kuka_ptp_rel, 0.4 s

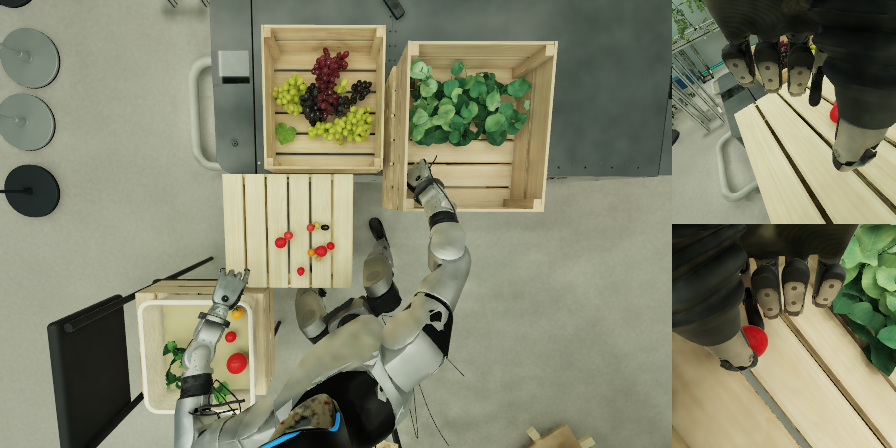R joints -25 -52 54 62 -43 -11 -10, 146 -405 185, -40 -9 -91, 91 -7 -40, 24, tips -21 73 140, -22 114 144, -20 81 88, -31 82 80, -48 89 77. L joints -17 72 -40 1 68 -21 13, 212 190 260, -6 5 -100, 60 -80 -8, 54, tips 3 59 144, 2 129 144, 11 84 89, 24 88 82, 39 94 78. Camera 252 -172 987, -8 6 -99, -56 -83 0

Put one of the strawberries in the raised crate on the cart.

R: PTP_REL {A1 -1.21, A2 2.59, A3 0.40, A4 3.19, A5 -0.47, A6 0.39, A7 0.11}
R: GRIP(0.0)
L: GRIP(57.0)
